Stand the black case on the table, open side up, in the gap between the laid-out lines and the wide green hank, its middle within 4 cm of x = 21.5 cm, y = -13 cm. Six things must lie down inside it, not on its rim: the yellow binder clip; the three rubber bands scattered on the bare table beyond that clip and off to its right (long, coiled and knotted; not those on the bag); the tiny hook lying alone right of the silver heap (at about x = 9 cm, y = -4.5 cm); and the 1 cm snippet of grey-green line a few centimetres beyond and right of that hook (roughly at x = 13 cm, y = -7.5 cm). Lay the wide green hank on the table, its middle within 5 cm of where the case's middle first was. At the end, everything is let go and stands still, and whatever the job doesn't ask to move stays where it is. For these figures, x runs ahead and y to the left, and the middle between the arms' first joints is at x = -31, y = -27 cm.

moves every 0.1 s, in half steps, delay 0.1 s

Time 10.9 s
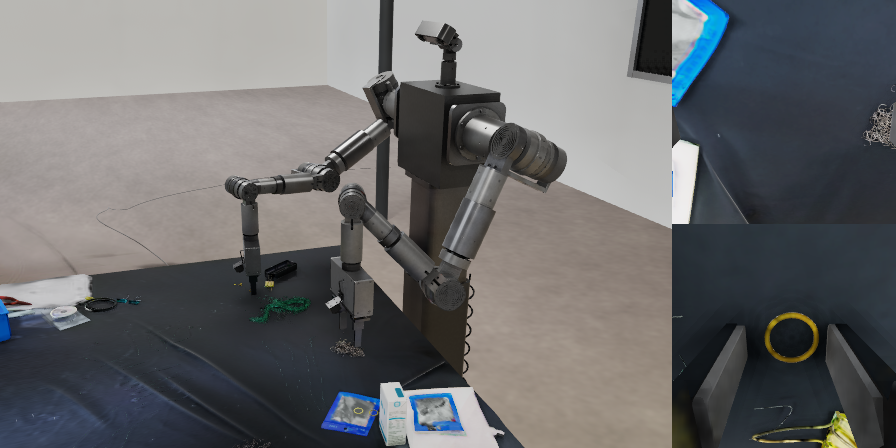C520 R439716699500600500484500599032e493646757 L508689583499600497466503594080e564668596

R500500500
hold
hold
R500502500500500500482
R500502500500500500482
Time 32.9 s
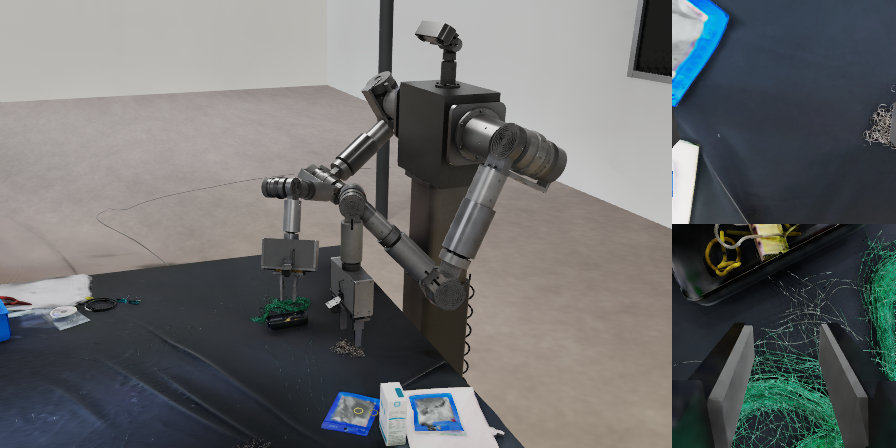C520 R466705663492594466403500523027e500656759 L508689583499600497466503594080e564668596

R448498545522582491506
R455508537516562491500
R465516528510542491500
R478530520504522495500
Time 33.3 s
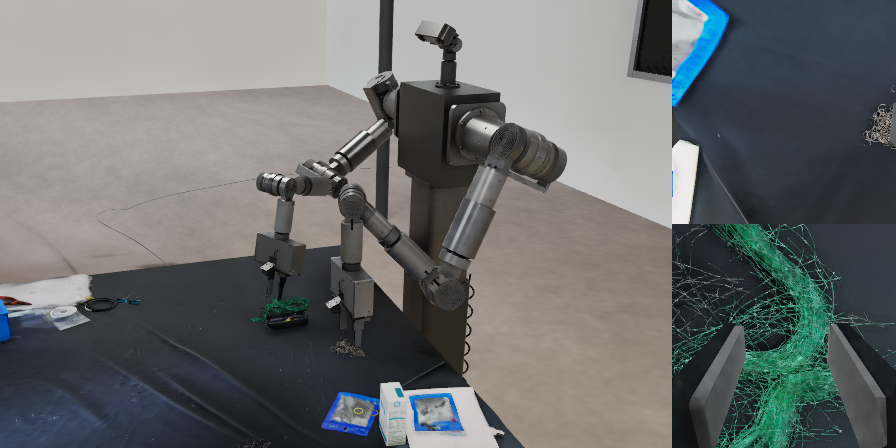C520 R456707672486598487428499570033e500649753 L508689583499600497466503594080e564668596

R491536507
R498524506
R501508504
hold
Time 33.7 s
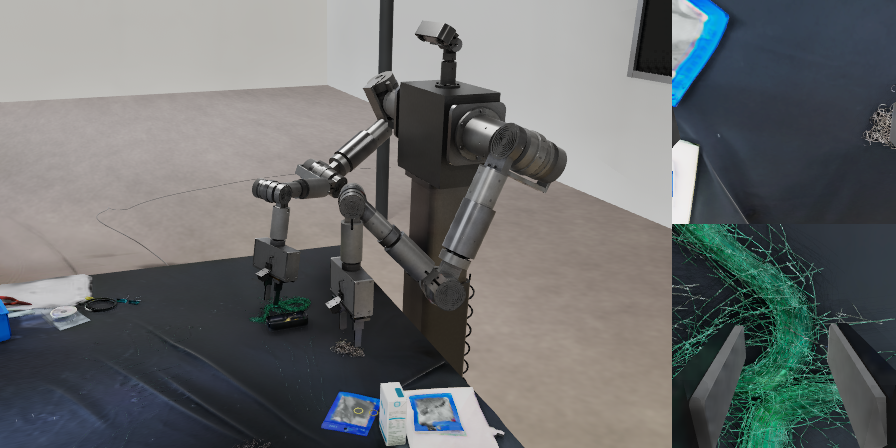C520 R455712673487598488433501574033e499649753 L508689583499600497466503594080e564668596

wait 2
R498504499
R498506499
R500504500
R500504500
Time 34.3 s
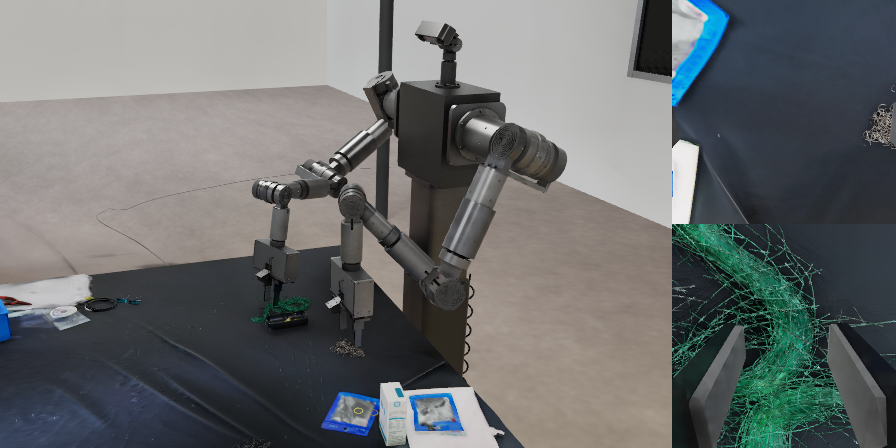C520 R455713673487598488433501574033e499649753 L508689583499600497466503594080e564668596

R500504500
R500504500
R500506500
R498506499
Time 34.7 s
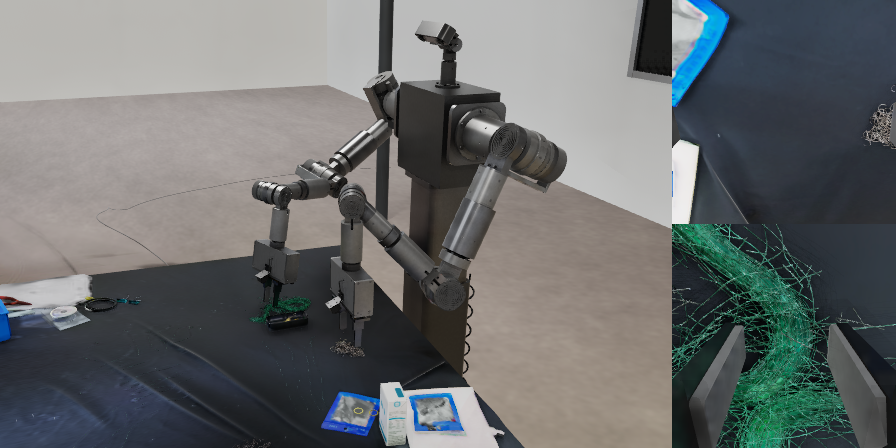C520 R454713673487598487433501574033e499649753 L508689583499600497466503594080e564668596

R497506501
hold
R500504500
hold
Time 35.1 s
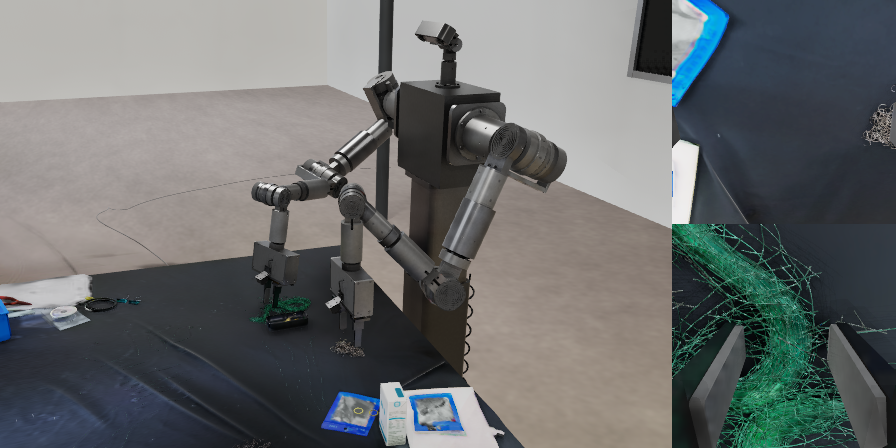C520 R454714673487598488433500574033e499649753 L508689583499600497466503594080e564668596

R502504501
R502504501
R500506500e491496501
R500504500e491494501
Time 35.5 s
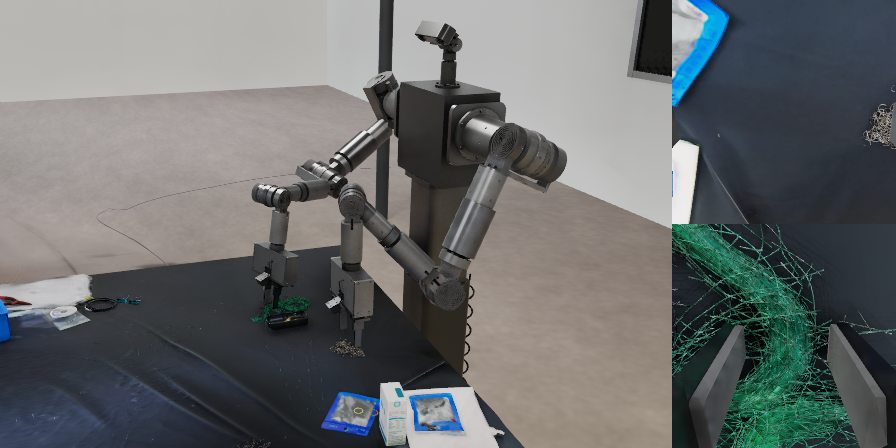C520 R454715673487598488433501574033e500649754 L508689583499600497466503594080e564668596

R497504503
R500504500
R500500500
R500500500
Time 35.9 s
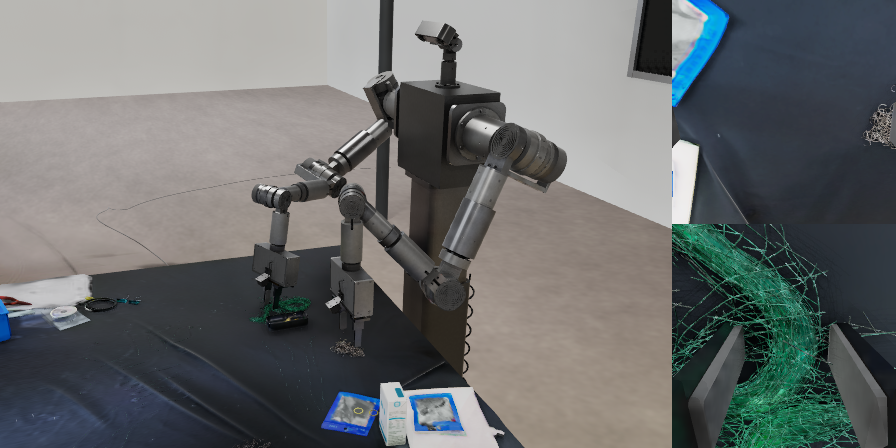C520 R454715673487598487433501574033e499649754 L508689583499600497466503594080e564668596

R502500501
R501498503
hold
R500500500500500500473
R500502500500500500473
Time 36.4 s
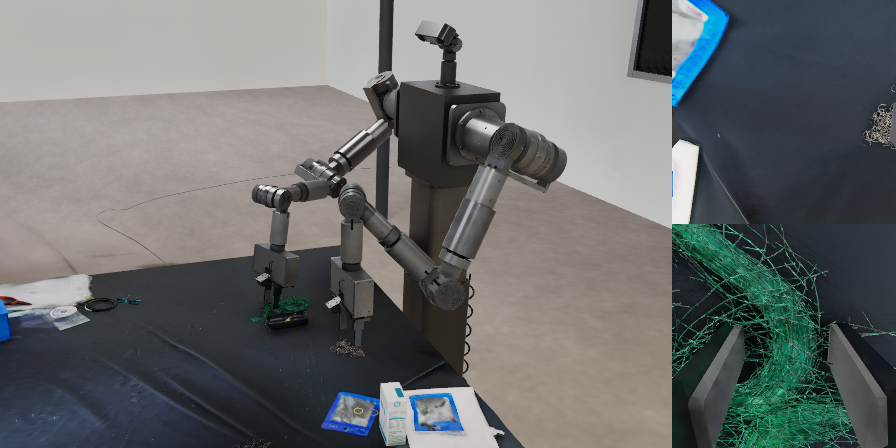C520 R454715673487598487433501574016e499649754 L508689583499600497466503594080e564668596

R500502500500500500491
R500500500500500500493
R500500500500500500493
R500500500500500500493
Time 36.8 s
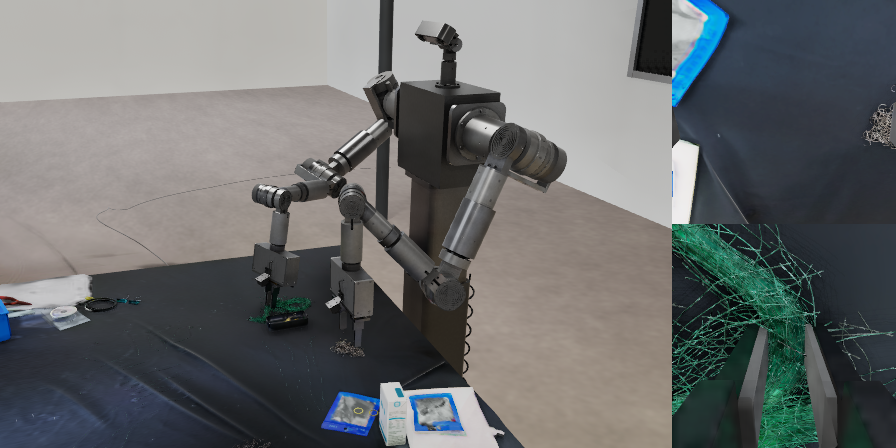C520 R454716673487598487433500574014e499650754 L508689583499600497466503594080e564668596

R499482508
R497462516
R493468542
R492484565
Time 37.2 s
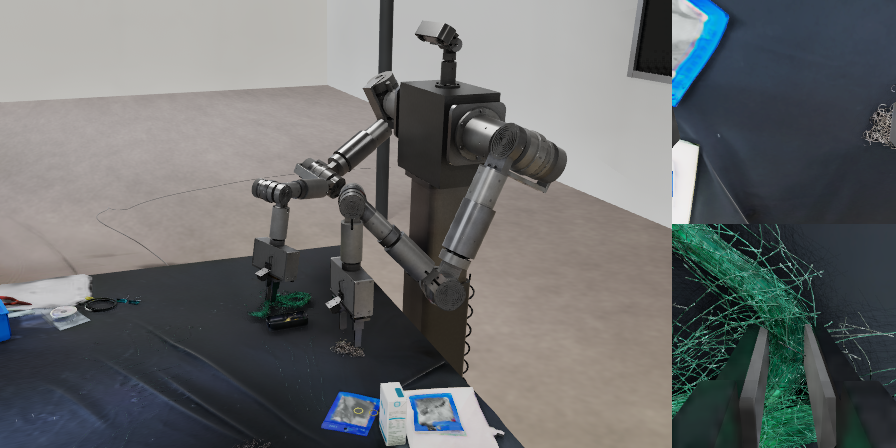C520 R454711676487598488432500574013e498651757 L508689583499600497466503594080e564668596

R491498590
R492502607 Le506496483
R490506613 Le507496479
R488506610 L501500496
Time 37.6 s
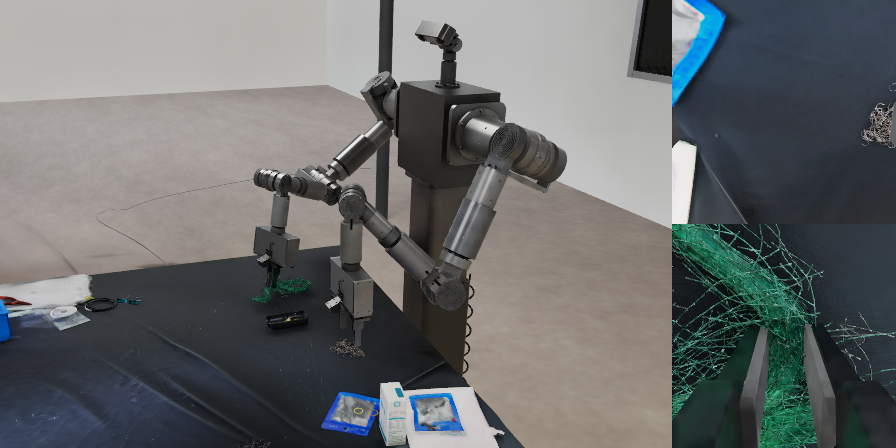C520 R453709698487598488432500573013e496663773 L508689583499600497466503594080e564667595

R488504610
R491506616
R492504612
R491504609 Le507494479
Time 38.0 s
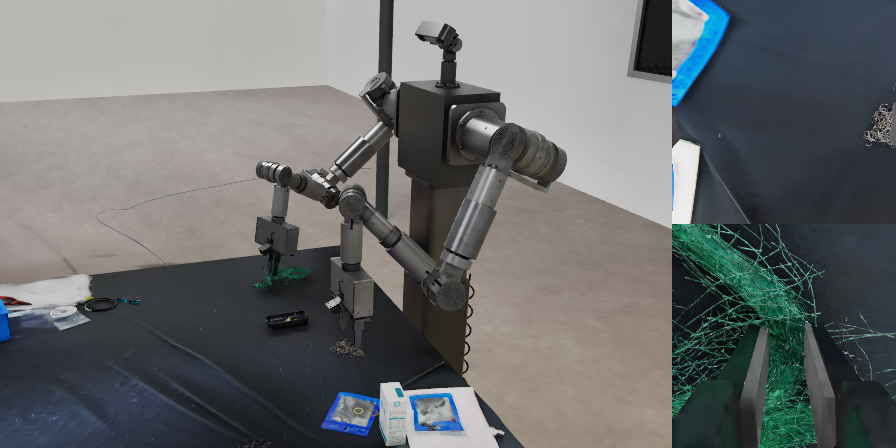C520 R452710718487598488432500573013e496670789 L508689583499600497466503594080e565667594

R493518580 L498508525500512500493e510500484
R493530555 L497514545500526500493
R499528527 L492524582503554499483
R499524510 L491532609503580499484
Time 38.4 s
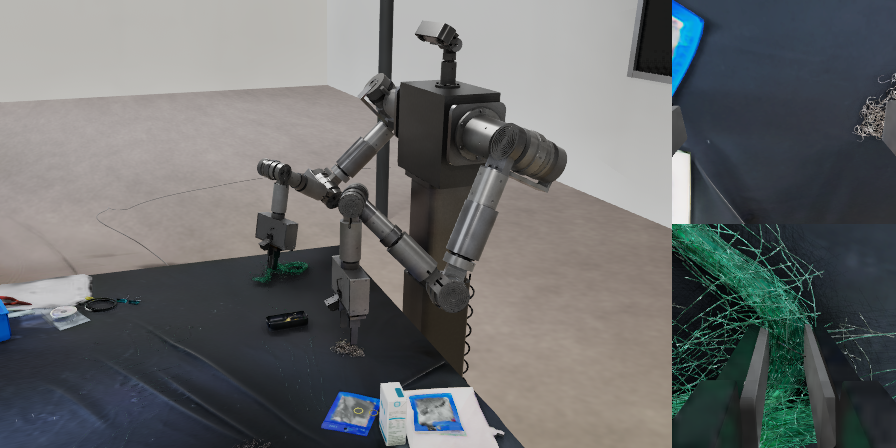C520 R450713732487598488433500574013e498674801 L507691590498600497481503598070e566667593

R501514503500500500518 L492534612501590498481
R501504503500500500518 L493534610501594496485e495488477
R501478503500500500507 L492534605501594496481e485480476
R502454501 L492532599499594497485
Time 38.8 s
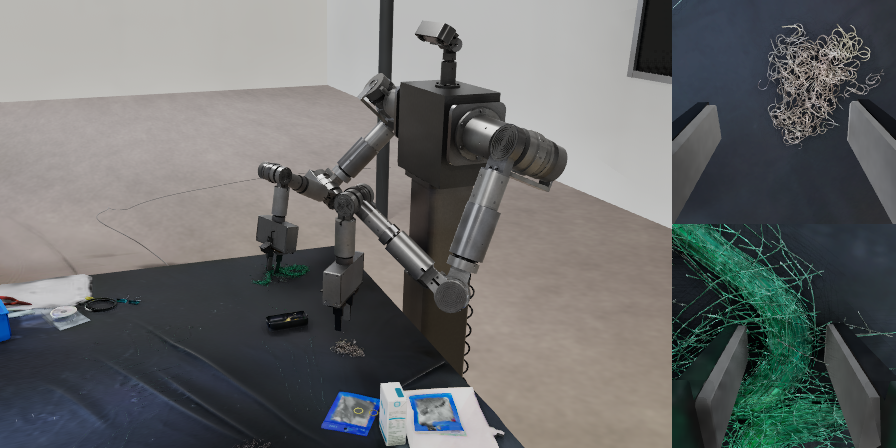C520 R451715733487598488433500574030e498675802 L504698614498600500548501588044e565668593

R492444506500500500514 L494534606499584496482
R483444513500500500514 L494536606499572496485
R466448524499500502524 L494544589499544497494
R454452534499500502521 L497552569501516498500
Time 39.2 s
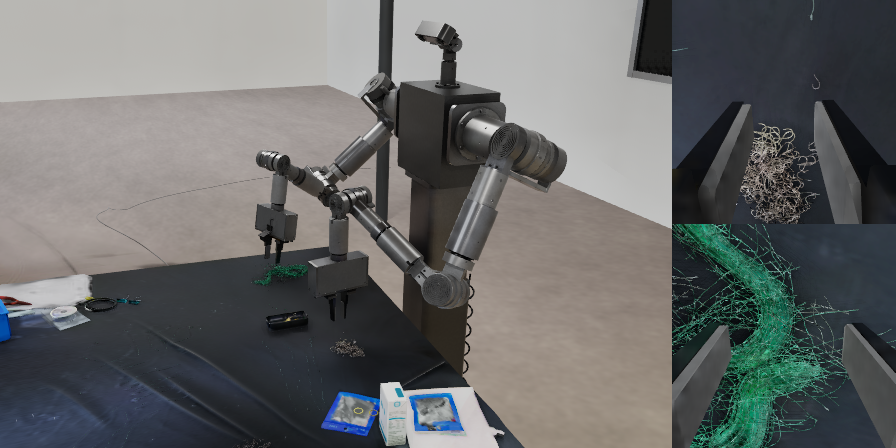C520 R448704736488599488432500573059e493671802 L501706637499600500590501543022e560666596

R454458539499502502521 L501548545e509526541
R458464534499502502515 L505540523e515526535
R477480517 L507524515
R490494505 L508510507
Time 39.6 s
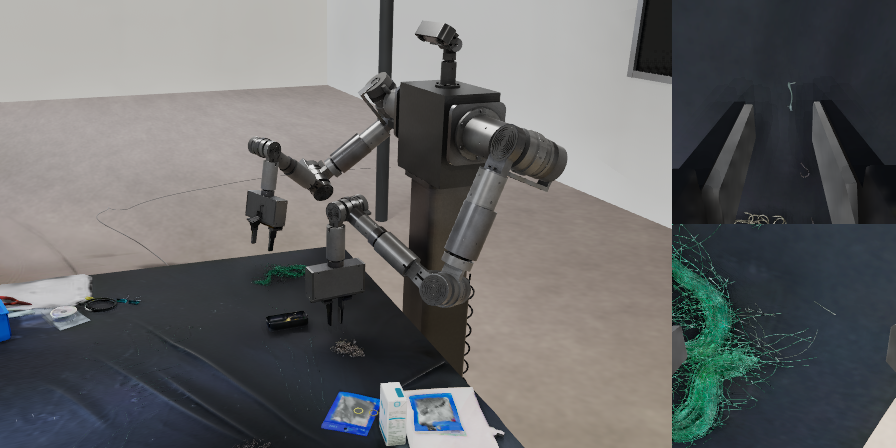C520 R441697742486598488433500574080e488668804 L500713643500600500591500541022e560669602

L505502504
L503502503
hold
hold
hold
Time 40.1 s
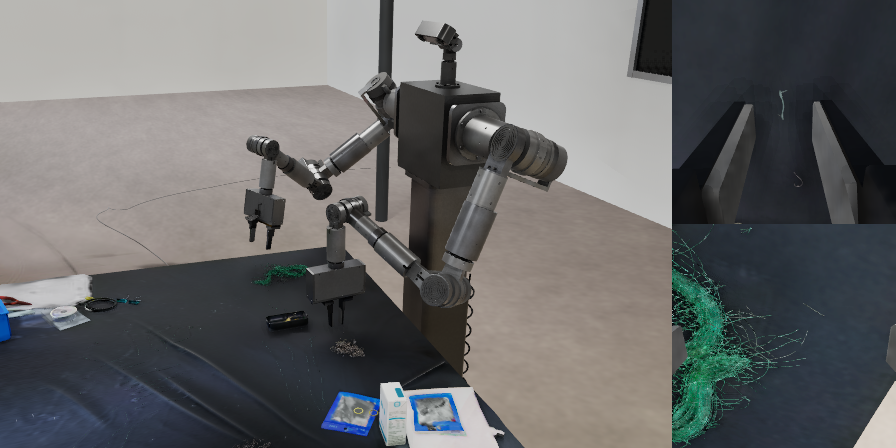C520 R440696743486598488433500574080e488667805 L500714644500600501591500541022e560669602

L501502498
L501504498500502500500
L501504496498504499500
L501504496498504499500e506510513
L501504498500504500500e509512516
L501506503502504501500
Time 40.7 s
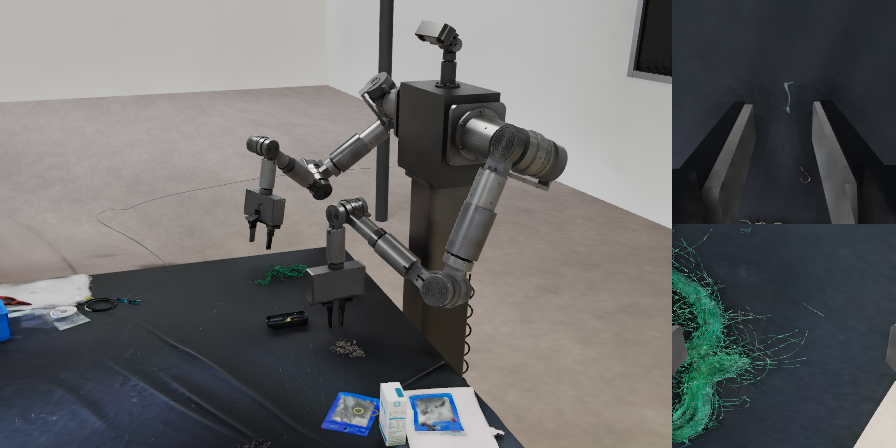C520 R440696743486598488433500574080e488667805 L501714643500600500592500539022e561670603

L501504498
L501504498
L500504500
L500504500e507510515
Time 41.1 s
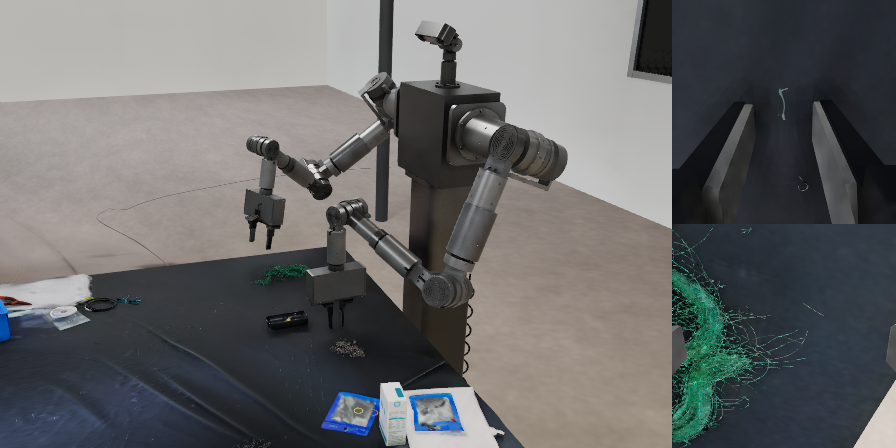C520 R440696743486598488433500574080e488667805 L501715643500600500593500538022e562670604

L500504500e508510518
L502506505
L502506501
L500506500
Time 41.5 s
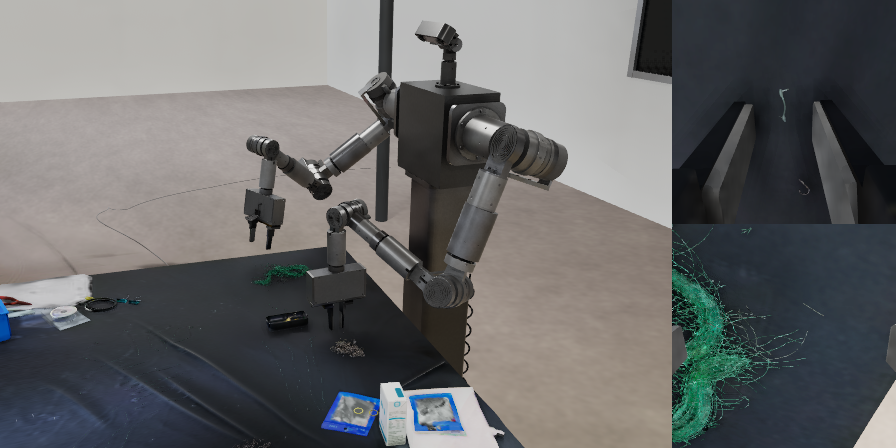C520 R440696743486598488433500574080e488667805 L501716643500600500593500538022e563672606

L500504500
L500504500
L500500500
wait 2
L500498500
L500496500
hold
L500500500500500500492
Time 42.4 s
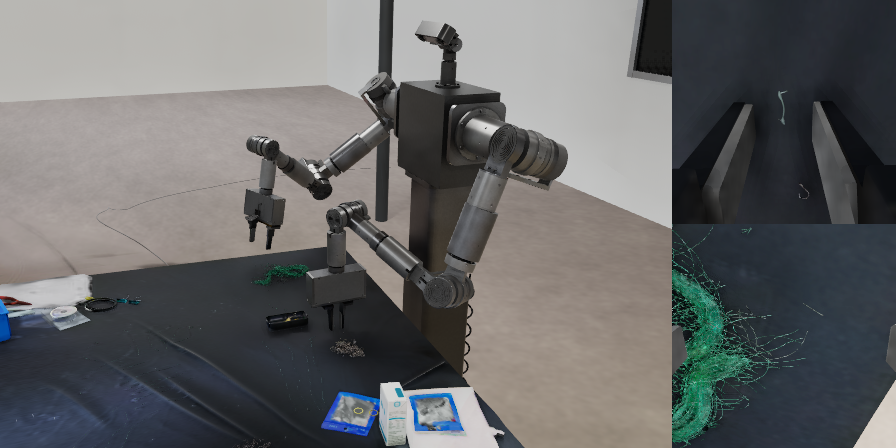C520 R440696743486598488433500574080e488667805 L501716643500600500593500538021e563672606

L500502500500500500492
L500502500500500500484
L500500500500500500486
L500500500
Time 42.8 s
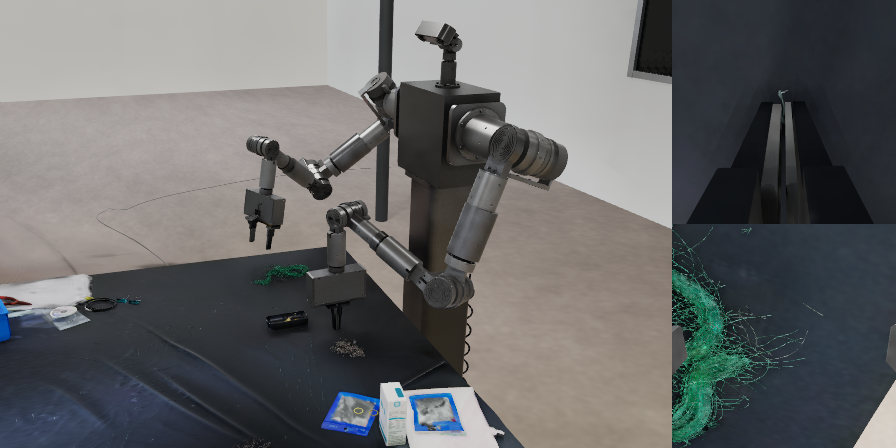C520 R440696743486598488433500574080e488667805 L501716643500600500593500538001e563672606

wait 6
L502478501
L500456500
L489450502
L480448502
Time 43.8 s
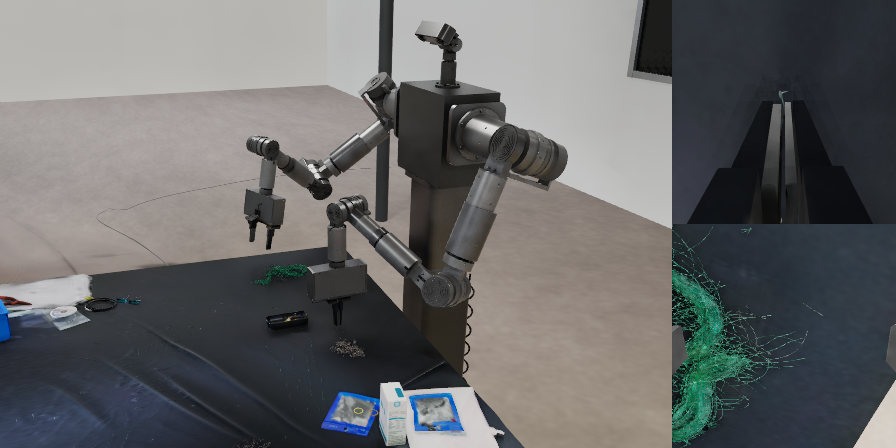C520 R440696743486598488433500574080e488667805 L501712642501600500593499537001e561670606

L453468500
L428486500499502502500
L404492500500504500500
L387494500500506500500
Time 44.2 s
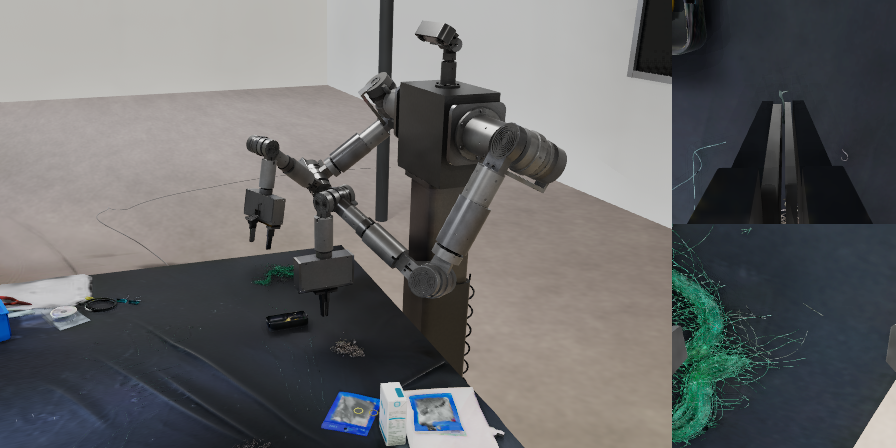C520 R440696743486598488433500574080e488667805 L490706643500600500593500536001e552664608

L381492500
L387490500
L421500502
L451508502500502500500
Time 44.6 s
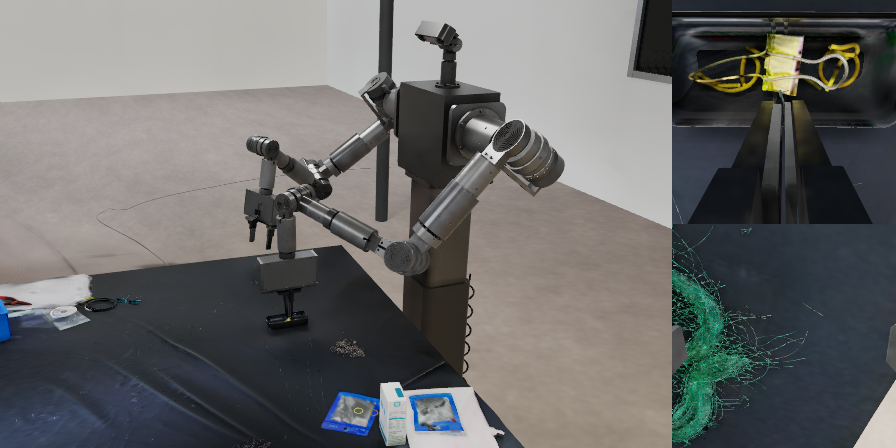C520 R440696743486598488433500574080e488667805 L467706642500600500594500534001e538651612

L480506502e485478495
Le496490488
L499500496
L499500497
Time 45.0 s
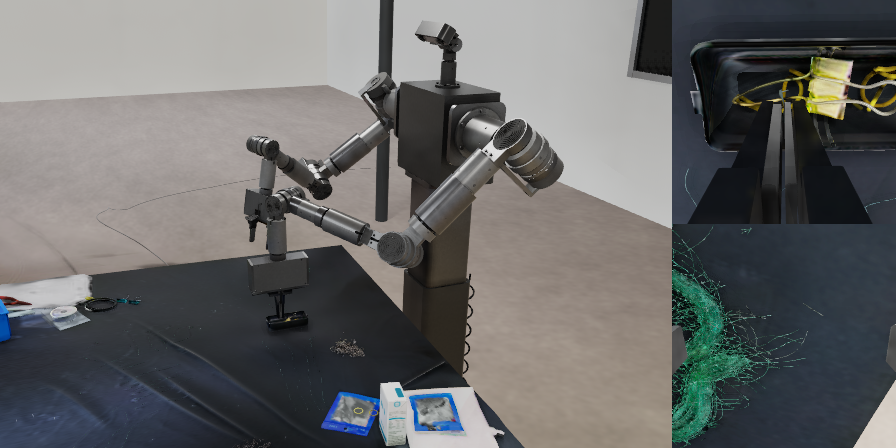C520 R440696743486598488433500574080e488667805 L464708643501600500595499533001e535647613

hold
L494510500
L487522500
L494524500
L500520500
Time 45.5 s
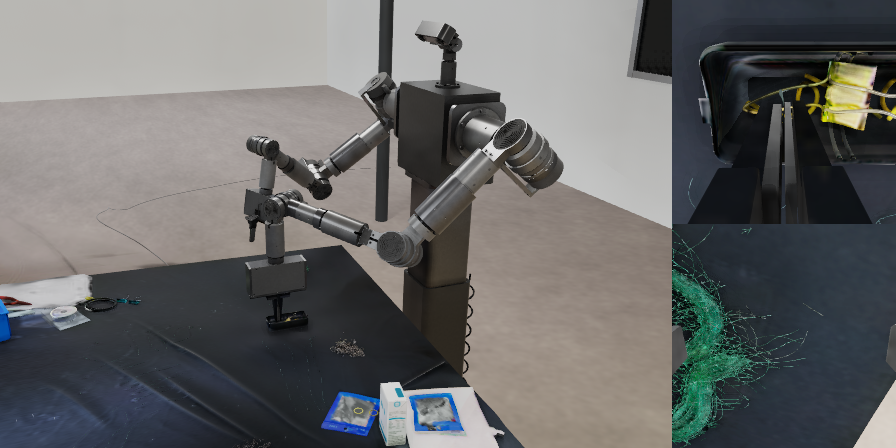C520 R440696743486598488433500574080e488667805 L462710643500600501594500533001e534646613

L502510501500500500514e500496489
L502504501500500500510e498494489
L500500494
hold
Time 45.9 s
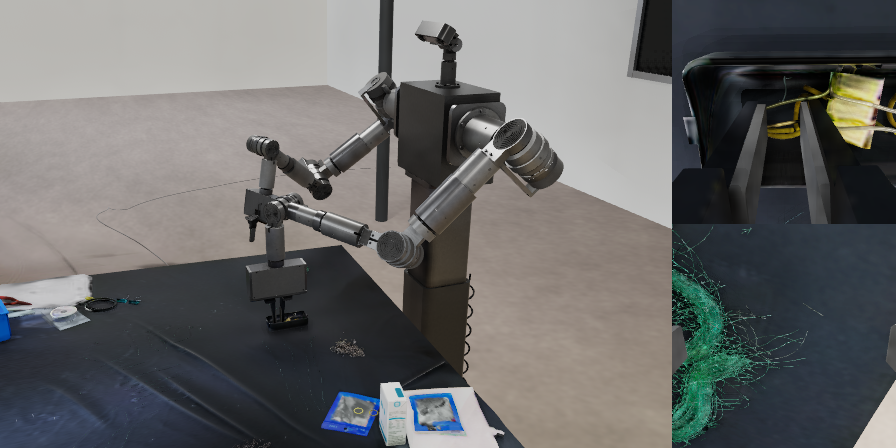C520 R440696743486598488433500574080e488667805 L462712643501600501595499533012e534646613

hold
hold
L503478499
L504456499
L520456497
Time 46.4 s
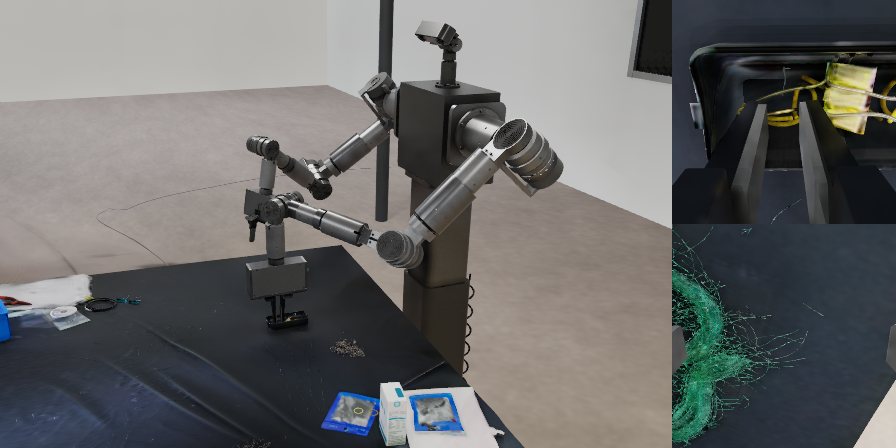C520 R440696743486598488433500574080e488667805 L463710643501600500595499533012e535646611

L541468493
L574488488
L602504481
L623510478500498500508
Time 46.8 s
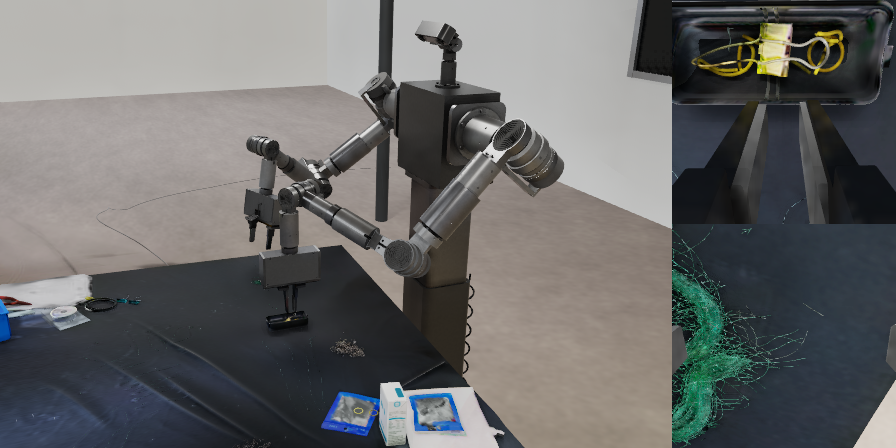C520 R440696743486598488433500574080e488667805 L477703641500600500594500533012e542653605

L627512477500498500508
L613514481
L598514486
L568532488
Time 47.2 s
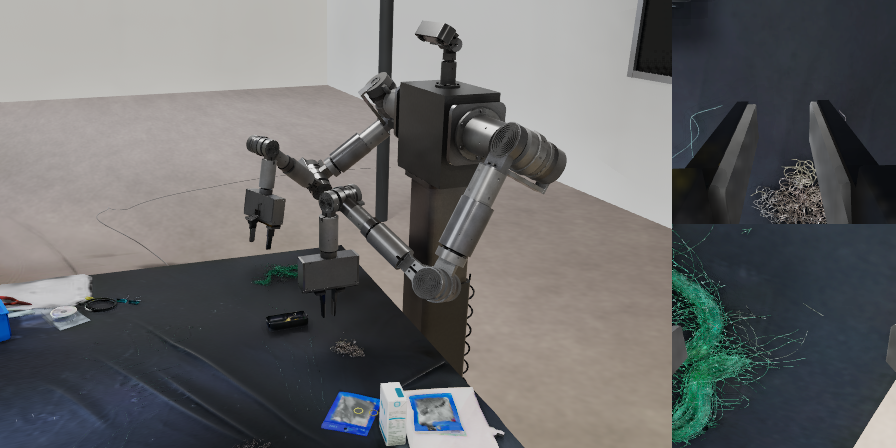C520 R440696743486598488433500574080e488667805 L498704637499600500594500534019e556664598

L541550493
L523546495e537528509
L511538498e526524516
L505522504
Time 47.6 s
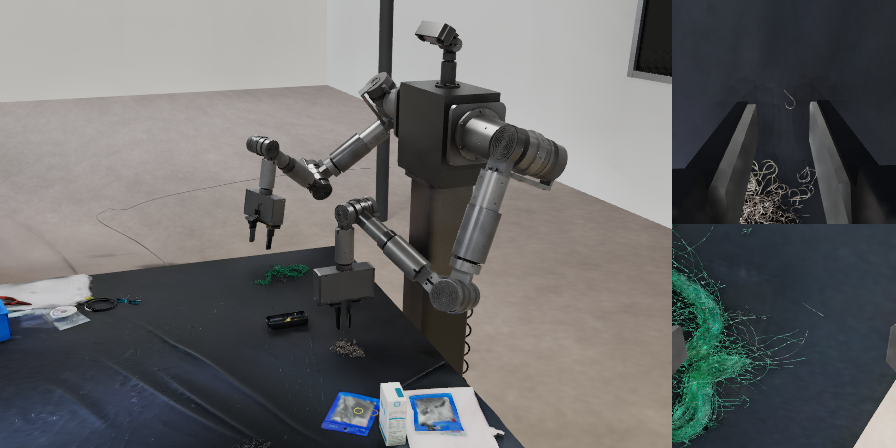C520 R440696743486598488433500574080e488667805 L505712635499600500594501534019e565669596

L502506501
hold
hold
L500502500500496500500
L500504500500490500500
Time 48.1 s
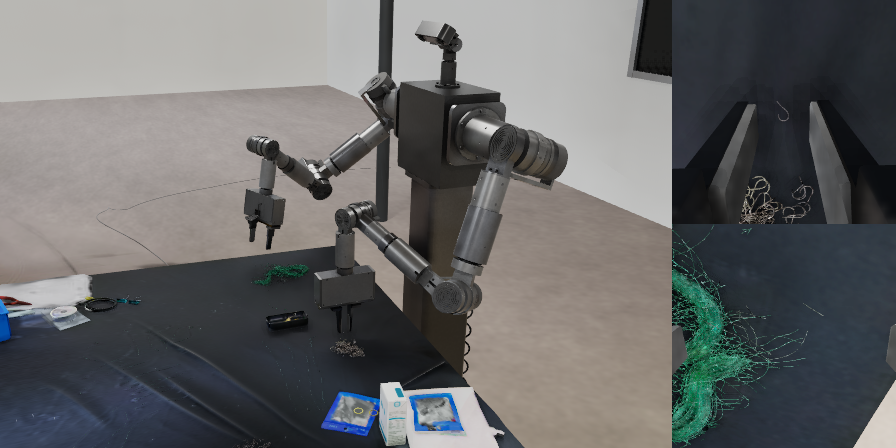C520 R440696743486598488433500574080e488667805 L506714636500600500594500535019e567671597

L499504502501488498500
L499504502501490498500
L500504500
L500504500
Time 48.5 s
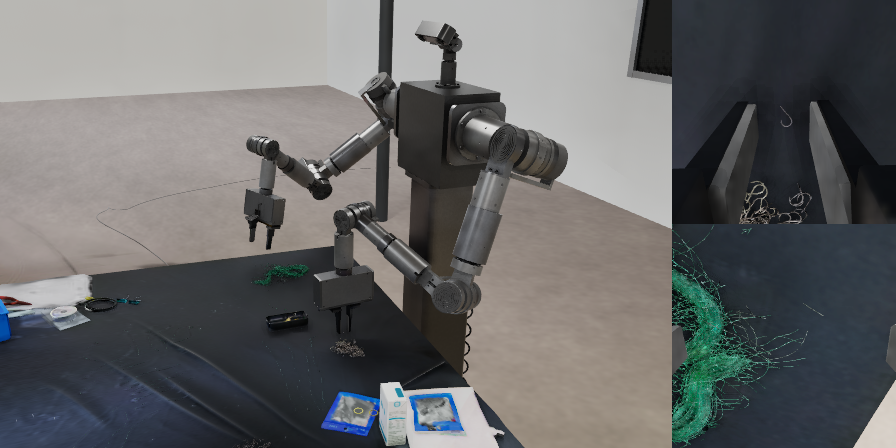C520 R440696743486598488433500574080e488667805 L506715636500600500592499540019e567671598

L500504500e507510511
L500506500e508510513
L501506503
L502504501
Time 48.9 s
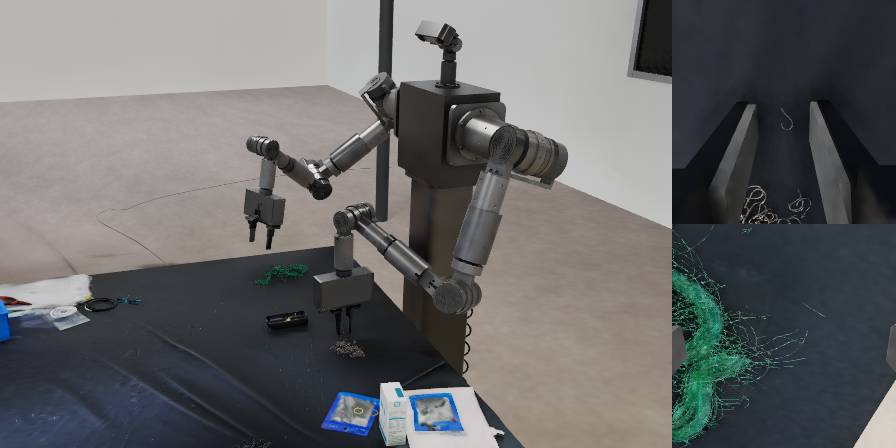C520 R440696743486598488433500574080e488667805 L506716636500600500591500541019e568672600

L500504500
L500506500
L500506500
L500500500
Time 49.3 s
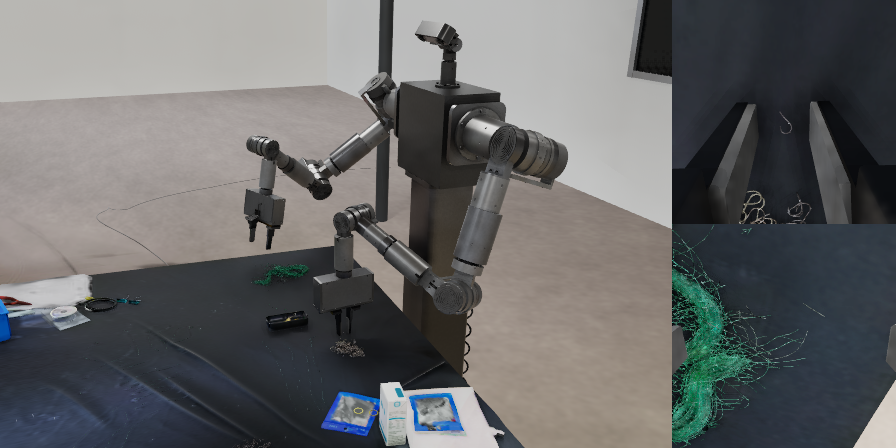C520 R440696743486598488433500574080e488667805 L506716636500600500591499541020e568673600

L500500500
L500500500
L502498501
L503496499
hold
L500502500500500500494
L500504500500500500494
L500502500500500500484
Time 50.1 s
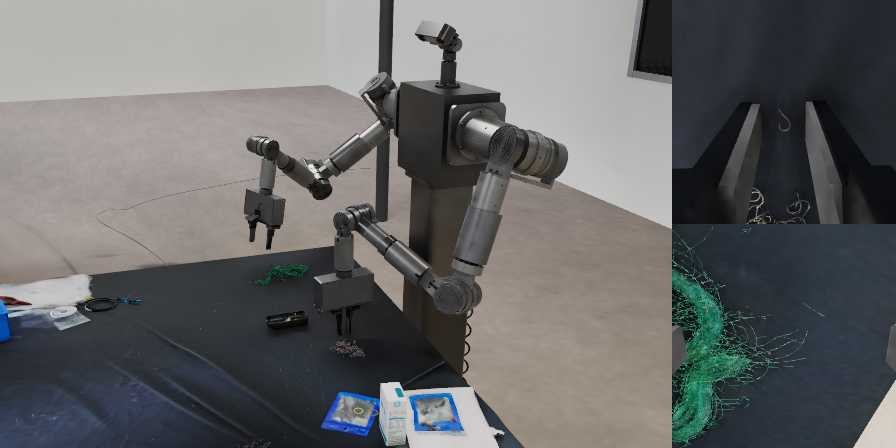C520 R440696743486598488433500574080e488667805 L506716636501600500591499541016e568673600

L500500500500500500486
hold
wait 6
L500476500500500500509
L500450500
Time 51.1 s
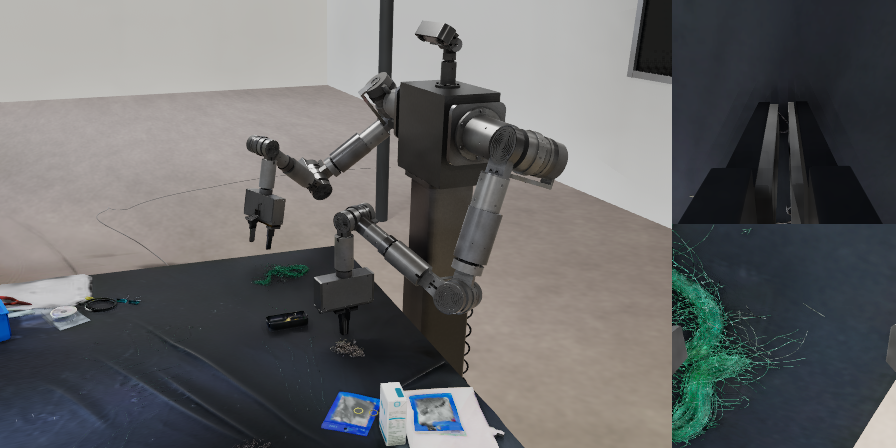C520 R440696743486598488433500574080e488667805 L506716636501600500591499541004e567672600

L482446504
L466448505
L433468510501504503500
L402490514499506502500
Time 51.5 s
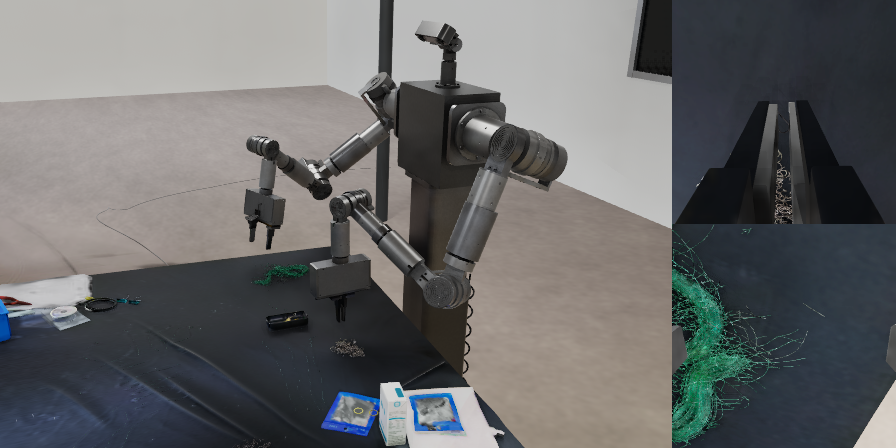C520 R440696743486598488433500574080e488667805 L499706637501600501592499540004e558667602

L382494515499506502500
L372492518499506502500
L372492518500506500500
L376492520500506500500
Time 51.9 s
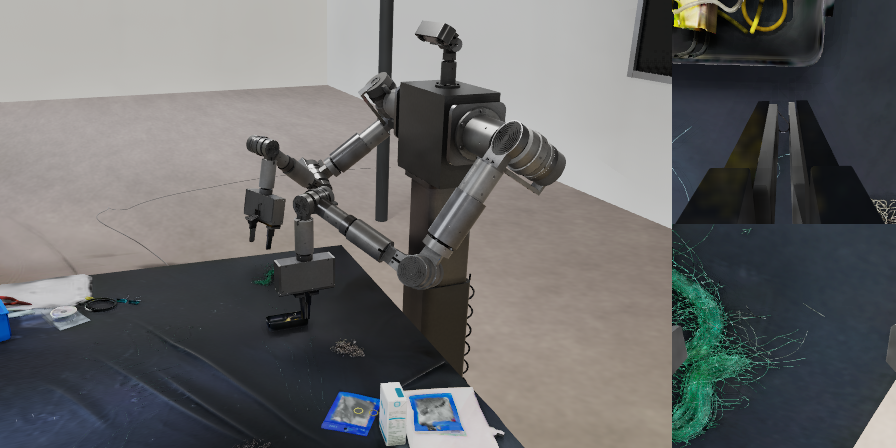C520 R440696743486598488433500574080e488667805 L474707640501600500594499535004e543655608

L411500513
L446508508
L476504506
L495500502e494488494
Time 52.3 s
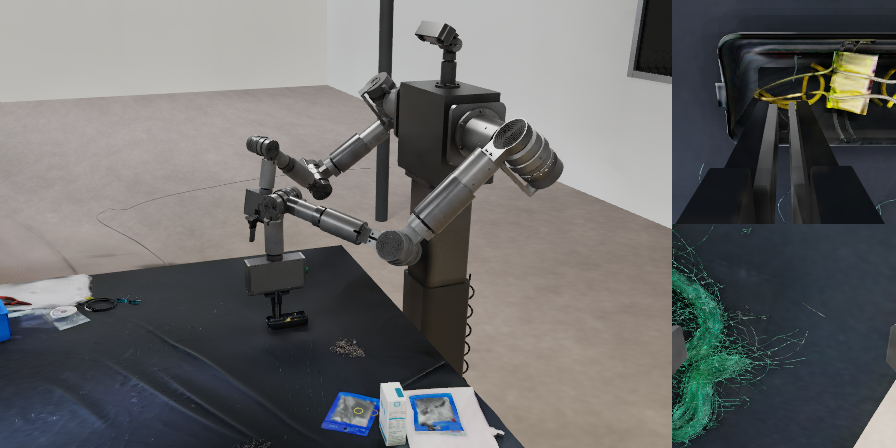C520 R440696743486598488433500574080e488667805 L461708642500600500594500534004e534646613

Le498492489
L499500496
hold
hold
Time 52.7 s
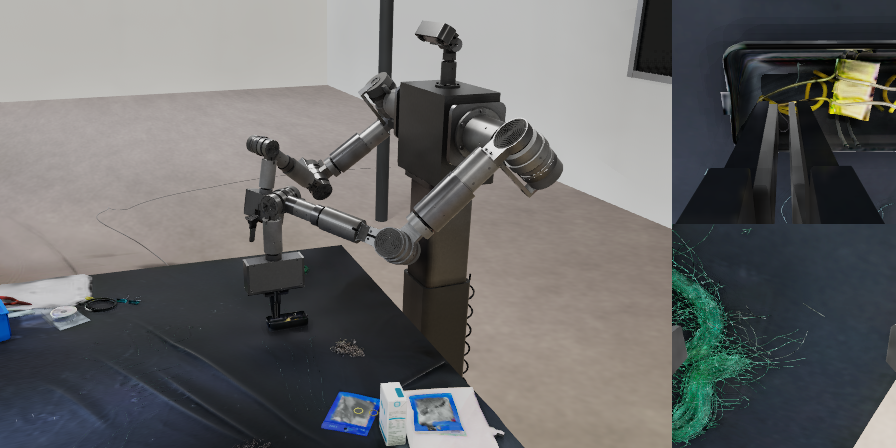C520 R440696743486598488433500574080e488667805 L461708642501600500594499533004e533644613

L498512499
L498522499
L500522500
L502520501
L502512501500500500514
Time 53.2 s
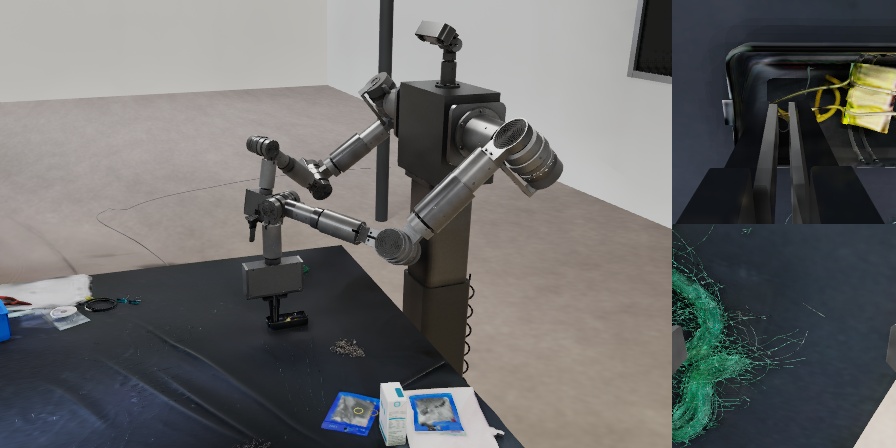C520 R440696743486598488433500574080e488667805 L460711642500600500594500534004e533645613

L502504501500500500508e499494491
Le497492490
L499500496
hold
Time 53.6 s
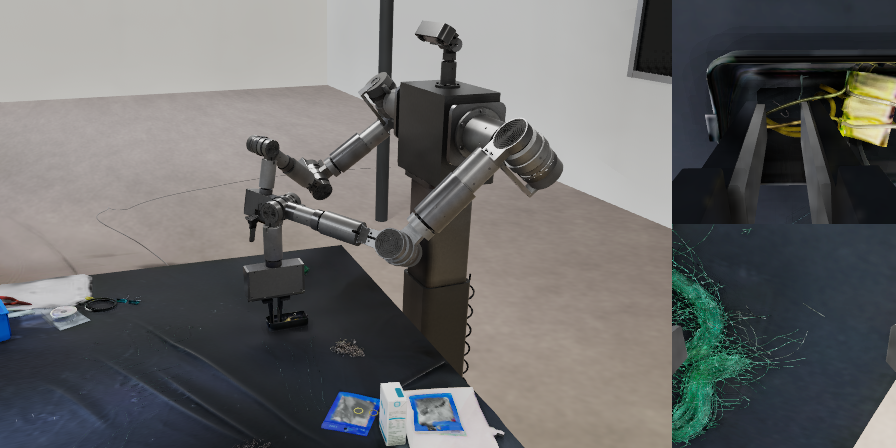C520 R440696743486598488433500574080e488667805 L461712643500600501594499533013e533645612

hold
hold
L500482500
L500462500
L507450498503500503508
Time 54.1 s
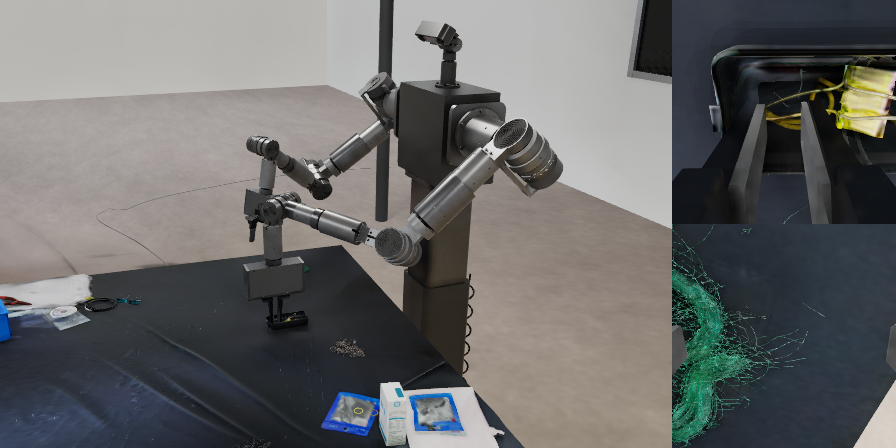C520 R440696743486598488433500574080e488667805 L461710643501600500594499533013e533644612

L514448496509500505508
L527450495519500507539
L537448492526500509537
L536458487523500508540e539526444
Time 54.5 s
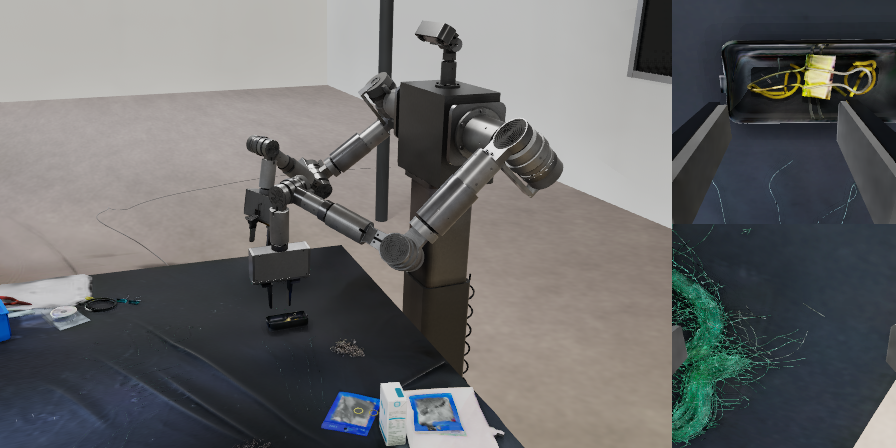C520 R440696743486598488433500574080e488667805 L466696643495599513595500533057e537646604

L530470487515498505523e530516458
L516486491506498502506
L504498495
hold
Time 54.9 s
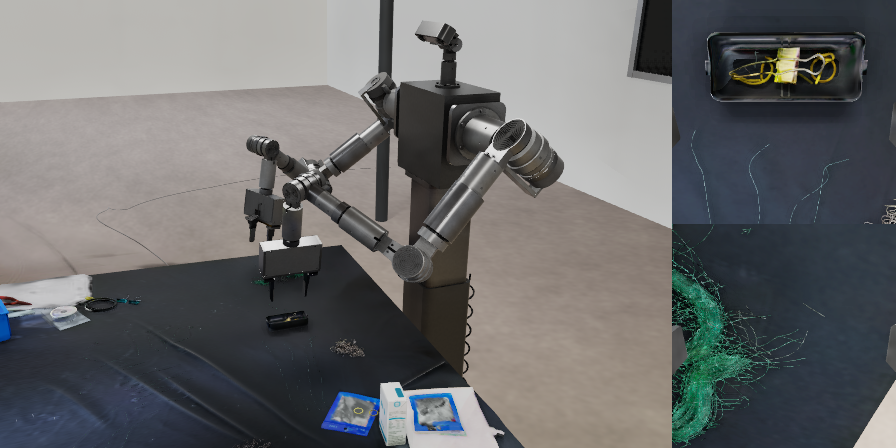C520 R440696743486598488433500574080e488667805 L469692641493598520594501533080e542649598

hold
hold
hold
hold
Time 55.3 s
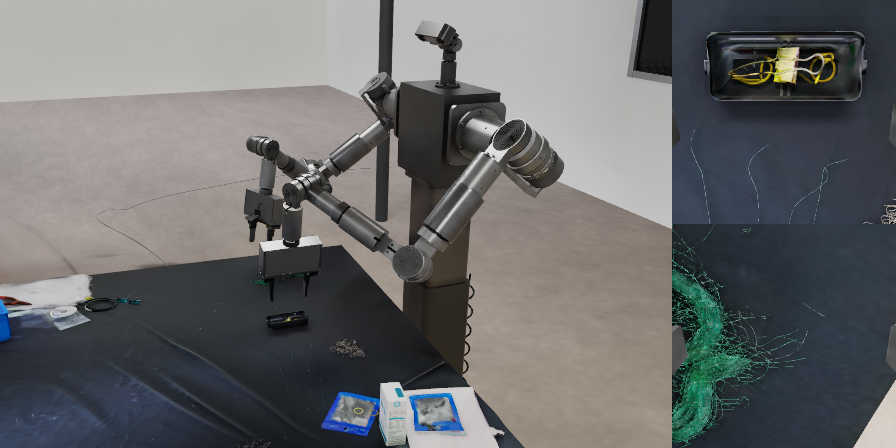C520 R440696743486598488433500574080e488667805 L469692641493598520594500533080e542649598

hold
hold
hold
hold
